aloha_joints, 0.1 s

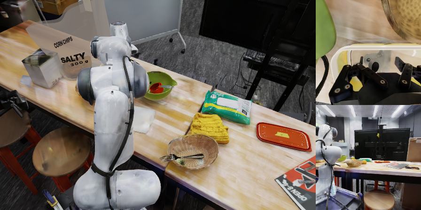R joints 51 36 1 -82 0 118 19, 440 568 10, -1 0 -100, -54 84 1, 84. Camera -107 -268 828, 49 49 -72, 72 -69 2
[0.894, 0.627, 0.019, -1.424, -0.006, 2.053, 0.337, 0.94]

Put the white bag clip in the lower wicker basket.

[0.896, 0.611, 0.015, -1.457, -0.016, 2.074, 0.332, 0.94]
